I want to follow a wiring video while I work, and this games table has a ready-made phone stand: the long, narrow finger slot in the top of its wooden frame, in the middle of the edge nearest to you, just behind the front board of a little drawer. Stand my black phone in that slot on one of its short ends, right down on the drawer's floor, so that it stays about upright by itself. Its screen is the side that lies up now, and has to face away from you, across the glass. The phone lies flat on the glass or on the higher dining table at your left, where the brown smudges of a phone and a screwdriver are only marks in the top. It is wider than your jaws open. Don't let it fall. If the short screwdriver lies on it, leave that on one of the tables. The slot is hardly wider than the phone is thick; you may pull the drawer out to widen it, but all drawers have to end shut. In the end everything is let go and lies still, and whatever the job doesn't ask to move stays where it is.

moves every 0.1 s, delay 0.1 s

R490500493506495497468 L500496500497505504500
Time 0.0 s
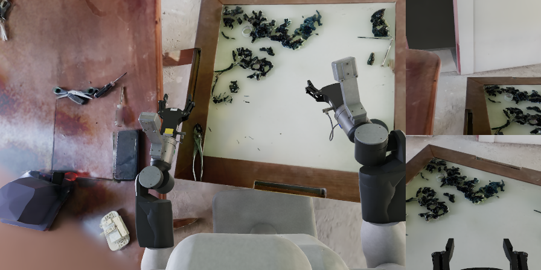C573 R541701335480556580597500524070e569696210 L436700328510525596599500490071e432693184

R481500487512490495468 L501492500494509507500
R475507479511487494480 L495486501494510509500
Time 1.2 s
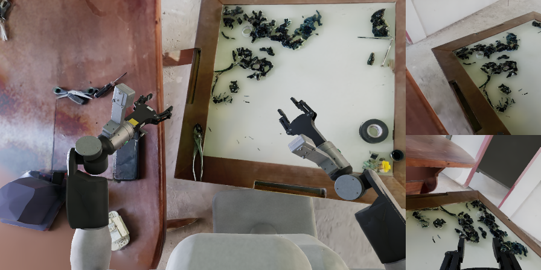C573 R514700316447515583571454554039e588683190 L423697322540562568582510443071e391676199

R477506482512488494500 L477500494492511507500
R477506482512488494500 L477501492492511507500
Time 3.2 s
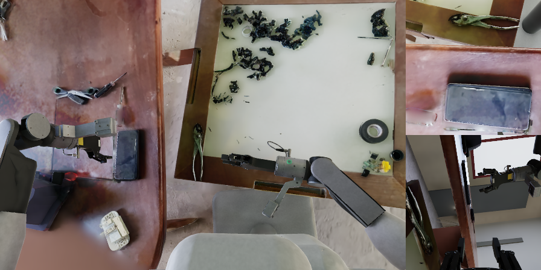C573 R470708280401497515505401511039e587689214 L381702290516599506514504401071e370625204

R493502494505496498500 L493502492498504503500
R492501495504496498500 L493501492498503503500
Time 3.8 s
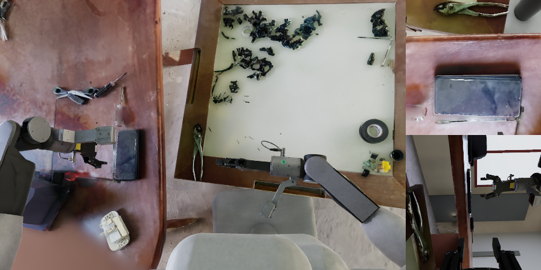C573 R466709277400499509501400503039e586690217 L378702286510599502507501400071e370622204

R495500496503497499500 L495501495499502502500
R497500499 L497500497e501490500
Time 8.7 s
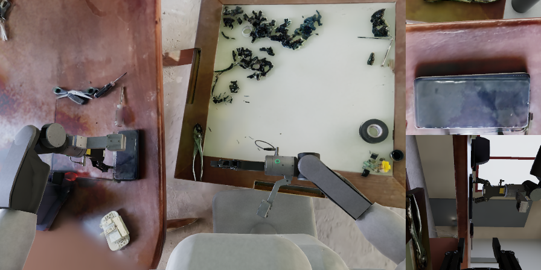C573 R462710276400500505500400500039e583691219 L376715284508600500504500400071e370629205

R485502503 L517498501500499500500
R485502503 L519499500500497500500
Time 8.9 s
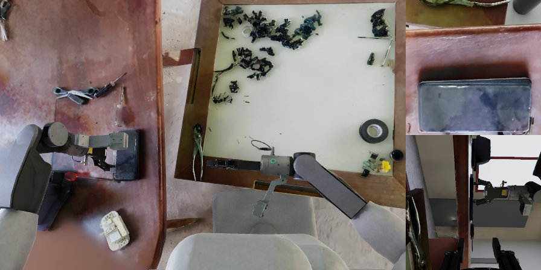C573 R459711277400500505500400500039e581692220 L379715285508600500505500400071e370630205

R485502503500499500500 L520499500501497500500
R486502503 L520499500501498500500
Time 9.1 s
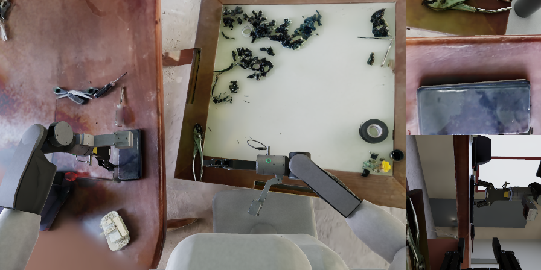C573 R456711277400500505500400500039e579693221 L383715285508600501508500400071e370630205

R486502504 L519499498500495500500
R486503503 L520500498500491499500
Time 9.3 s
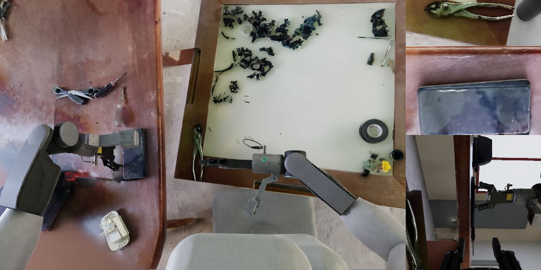C573 R453712278400500504500400500039e576694222 L386714285508600501511500401071e370629205

R485502503 L520500498500489499500
R485502503 L519500498500489500500
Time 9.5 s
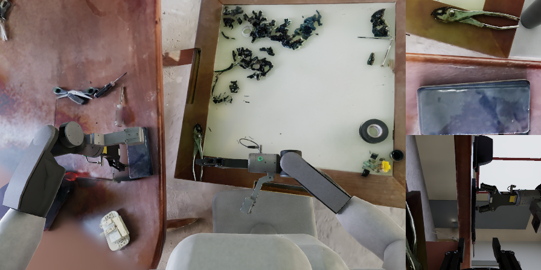C573 R450712278400500504500400500039e574694224 L390714285508600502519500402071e370629205

R487502503500499500500 L518500499500490500500
R489502503 L517500500500491500500
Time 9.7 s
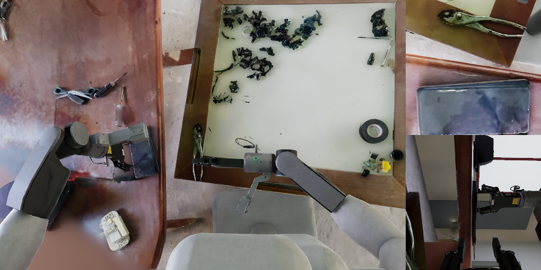C573 R447713278400500504500400500039e572695225 L394715284508600502527500404071e370630205

R491501502 L514499501501493500500
R495501501 L509498502501497499500e500498502
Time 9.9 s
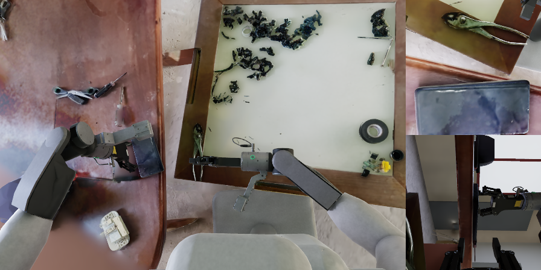C573 R445713279400500503500400500039e570695226 L396715284507600503533500406071e370631205

R496501501 L506498502500497499500
R495501502 L505498503500495500500
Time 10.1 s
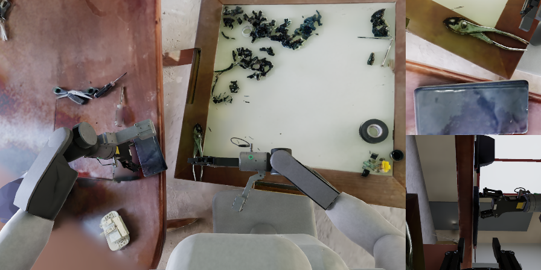C573 R444714279400500503500400500039e569695226 L398715284508600503536500407071e370631205

R494500502 L508499502501495500500
R494500502 L509500501501496500500
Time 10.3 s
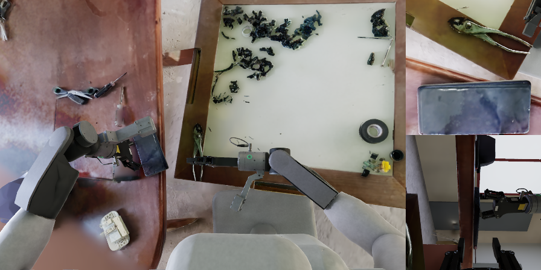C573 R443714279400500503500400500039e568696227 L399715285507600503540500408071e370632206

R494500501 L509500500500496500500
R496501501 L506499501
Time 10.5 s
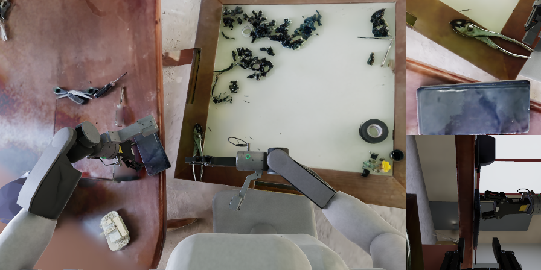C573 R442714279400500503500400500039e567696227 L401715285507600504543500410071e370633206

L504499501
hold
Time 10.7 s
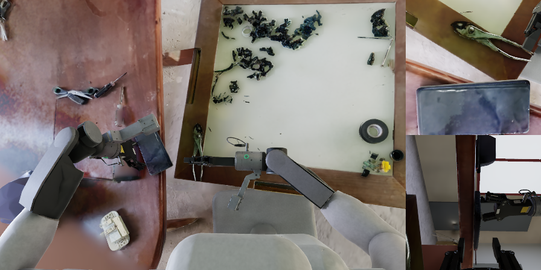C573 R441714279400500503500400500039e567696227 L402715285507600504544500410071e370634206

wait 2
R495499501500499501500 L504499501500498500500
R489499502 L506500502500496500500
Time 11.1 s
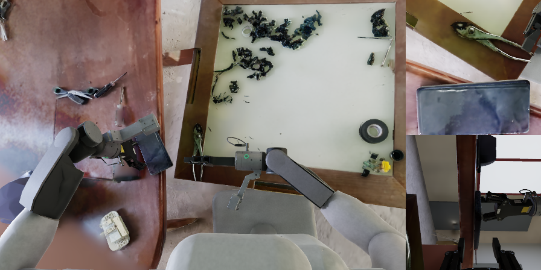C573 R441714279400500503500400500039e566696228 L402715285507600504544500410071e370634206

R486498502 L508500502500496499500
R485499502500499500500 L509500502500496499500
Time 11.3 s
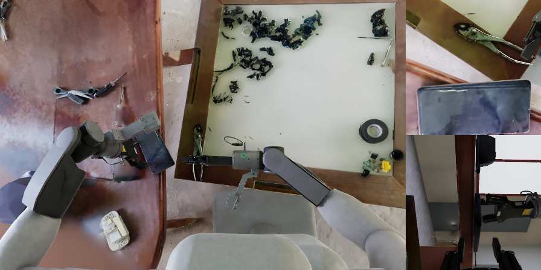C573 R439714280400500503500400500039e564696229 L403715285507600504547500412071e371636207

R485500503 L501493499
R486500503 L494486496501499500500e497474494
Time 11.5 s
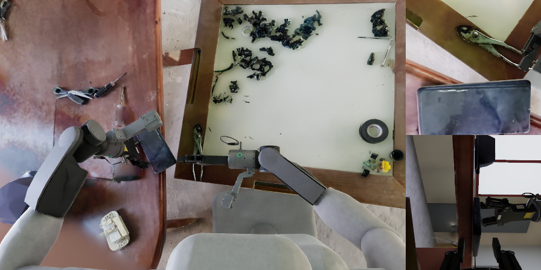C573 R436714280400499502501400500039e562696230 L404714285508600504549499413071e371636207

R486500502500499500500 L486478496504495504500e497456489
R486500501 L485476495506492506500
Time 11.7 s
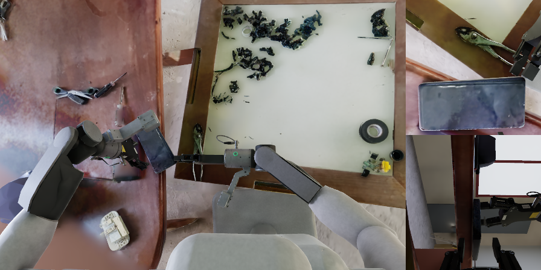C573 R433714281400499502501400500039e560696231 L404711284508600505551501414071e370630206

R491499501 L489483497504495504500
R493500501 L491486497503495504500
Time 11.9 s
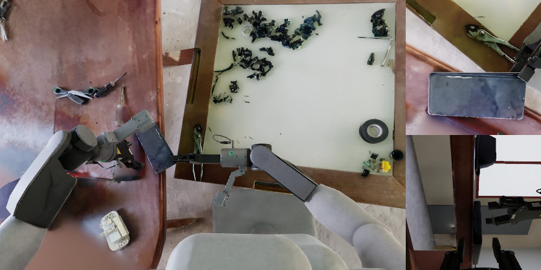C573 R430714281400499501501400500039e558696232 L401707283504599509555506417071e370623203

R494501501 L494486497504494503500e503472492
R493500500e499498508 L493485498504495503500e504472492
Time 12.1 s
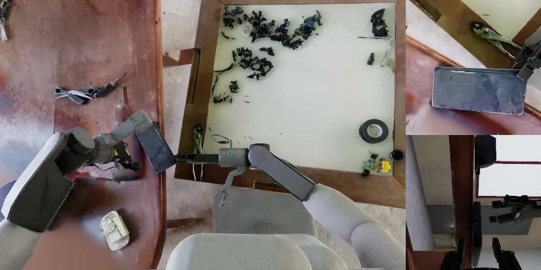C573 R429714281400499501501400500039e557696233 L400704283502599512559508420071e371618202

R495500500e501498509 L493488498503496504500
R497502500 L495491498503496503500
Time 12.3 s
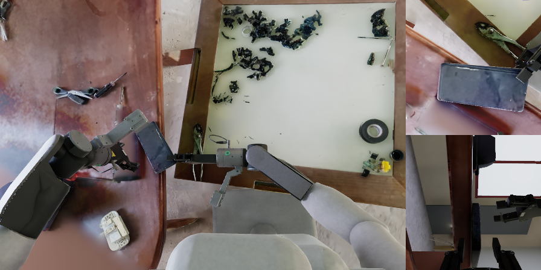C573 R427713281400499501501400500039e556696234 L399701282499599514561512422071e371613200

R499502501 L497494499
R496501501 L497497500
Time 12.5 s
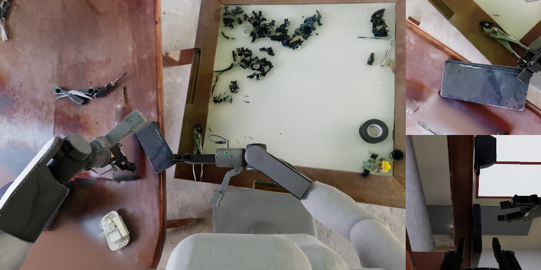C573 R427714281400499501501400500039e556696235 L399700282497599516563514424071e372611199

R494500500
R493500500
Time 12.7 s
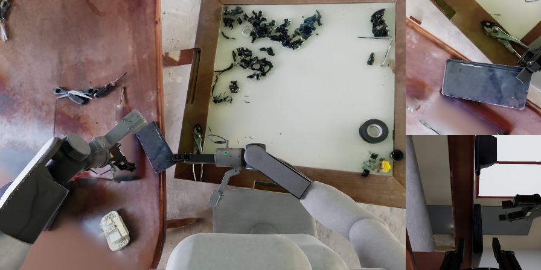C573 R426714281400499501501400500039e556696235 L398700282497599516563514424071e372611199

R493500500 Le501493502
R495500501e500498508 Le501493502
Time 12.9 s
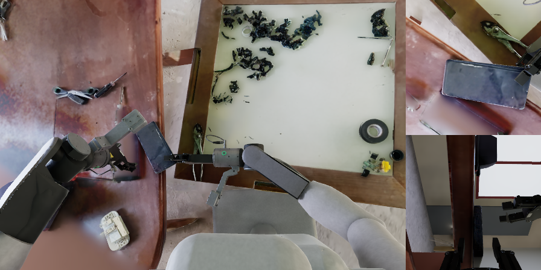C573 R425714281400499501501400500039e554696236 L398700282497599516563514424071e372611199

Re502498507
hold
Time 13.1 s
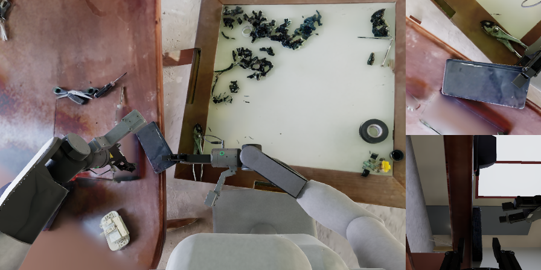C573 R424713281400499501501400500039e554695237 L398699282497599516563514424071e372609199

hold
hold
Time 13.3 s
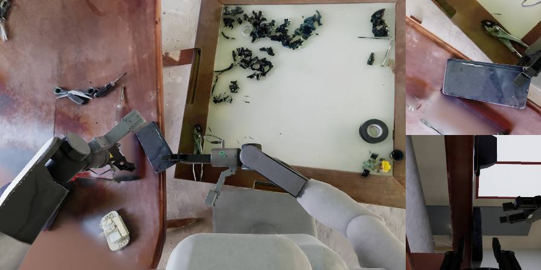C573 R424713281400499501501400500039e554695237 L398699282497599516563515424071e372609199

hold
hold
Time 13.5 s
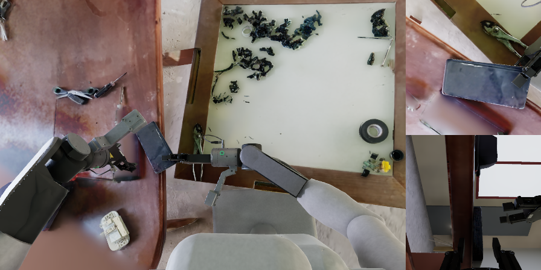C573 R424714281400500501500400500039e554695237 L398700282497599516563514424071e372609199

hold
hold
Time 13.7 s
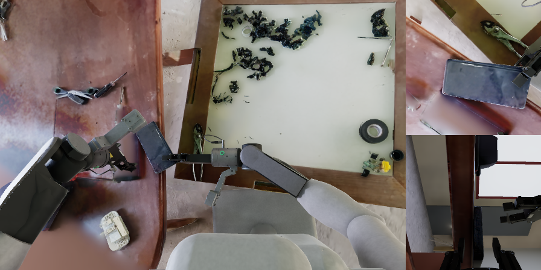C573 R424714281400500501500400500039e554695237 L398700282497599516563514424071e372609199

R501500500500500500461
R501500500500500500461
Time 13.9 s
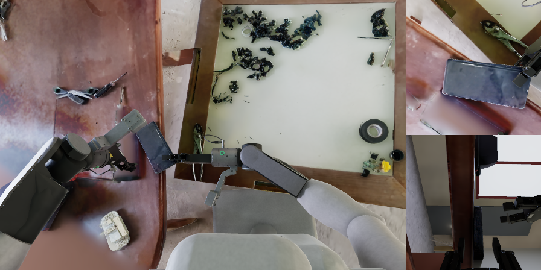C573 R424714281400500501500400500032e555695237 L398699282497599516563514424071e372609199

R500499499500500500474
R499499499500500500489
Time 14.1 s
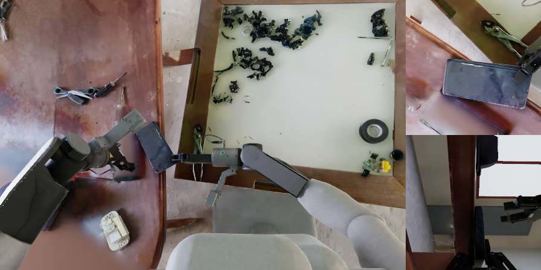C573 R424714281400500501500400500012e555695237 L398699282497599516563514424071e372609199

R499498499500500501489
R500499500500500501489
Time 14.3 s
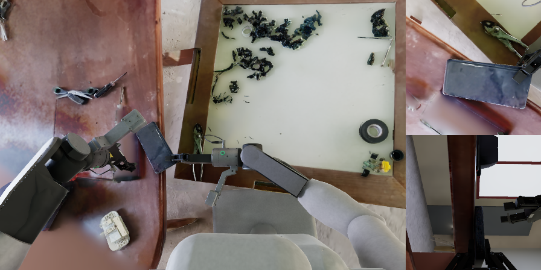C573 R424714281400500501500400500012e555695237 L398699282497599516563514424071e372609199

hold
hold
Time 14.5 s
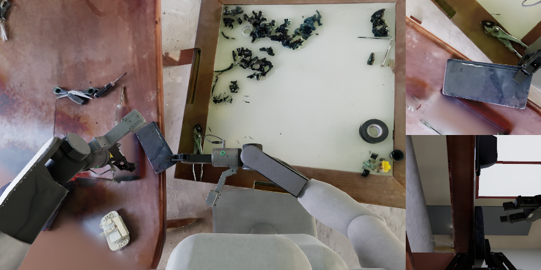C573 R424714281400499501501400500012e555695237 L398699282497599516563514424071e372609199

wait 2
R505488500
R512478500
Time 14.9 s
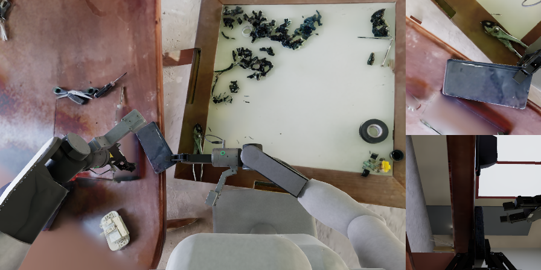C573 R424713281400499501501400500012e555695237 L398699282497599516563514424071e372609199

R524477501495502499490
R533485500491503498490
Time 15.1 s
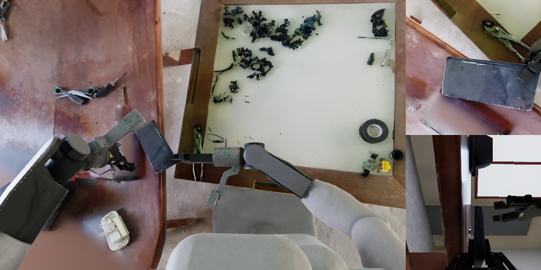C573 R427708281400500501500400502012e558695236 L398699282497599516563514424071e372609199

R523493499494502499490
R524497499492503498490
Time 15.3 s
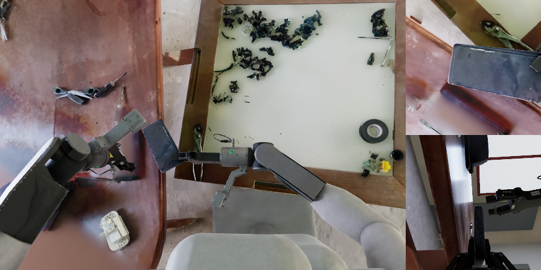C573 R433706281400501503499400508012e563695232 L398699282497599516563514424071e372609199

R532497498488504497490
R535498498489504498490e530495485
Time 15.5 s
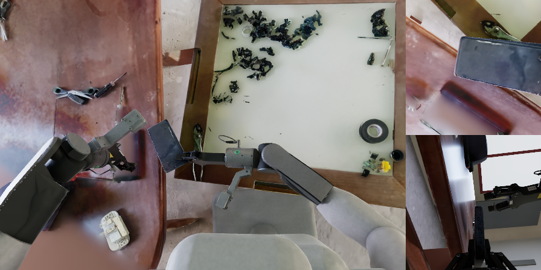C573 R438705281400503505498401515012e567695230 L398699282497599516563514424071e372609199

R534499498489504498490e531493486
R536499497488504496490
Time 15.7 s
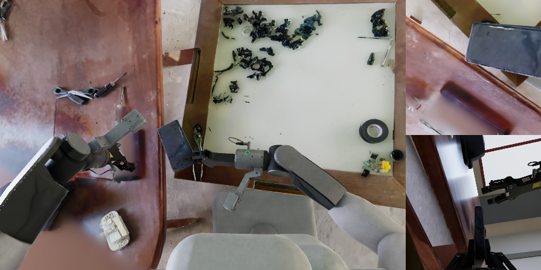C573 R444704281400505508497403524012e573694227 L398699282497599516563514424071e372609199

R534498497489504497490
R534497497489504497490
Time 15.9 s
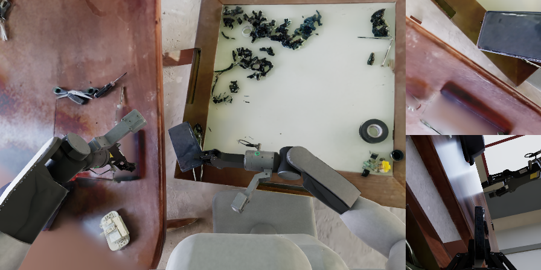C573 R451704280401508510495405532012e579692224 L398699282497599516563514424071e372609199

R536498497487504497490
R534498497489504497490
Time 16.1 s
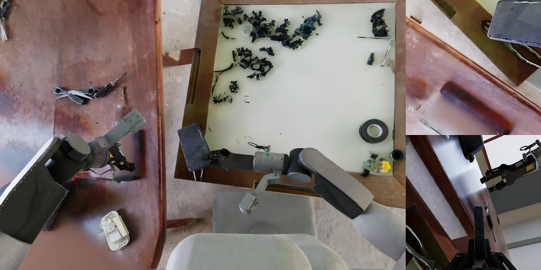C573 R458703280401511512495409541012e584690221 L398699282497599516563514424071e372609199

R534499497489504497490
R536498496487504497490
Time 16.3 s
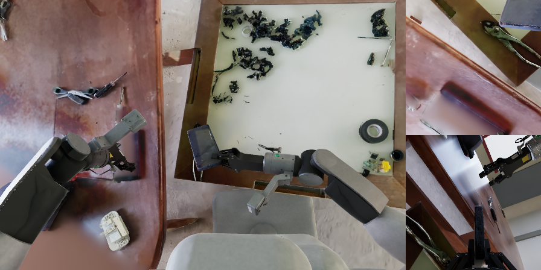C573 R465703280402514514495413549012e590687218 L398699282497599516563514424071e372609199

R534499497489504496490
R534499496489503496490
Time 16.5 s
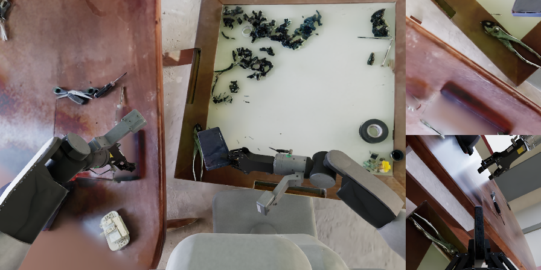C573 R472702280403518516494418557012e595683216 L398699282497599516563514424071e372609199

R536498496488504497490
R534499497489504497490
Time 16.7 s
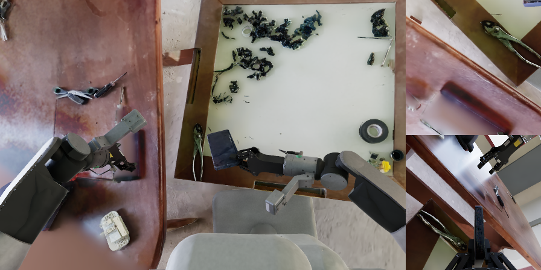C573 R478701279404521517495424564012e601679214 L398699282497599516563514424071e372609199

R534500495489503496490
R536499496488503496490
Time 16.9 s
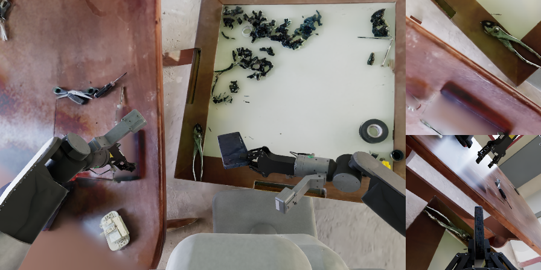C573 R485701279405524518496429571012e606673213 L398699282497599516563514424071e372609199

R534499496489503496490
R534500495488503496490
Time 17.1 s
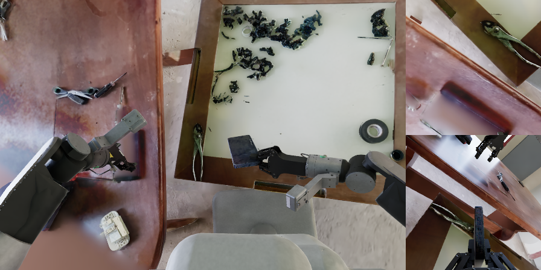C573 R492700279406528518496436577012e611667212 L398699282497599516563514424071e372609199

R536500493487504496490
R531501494489503496490
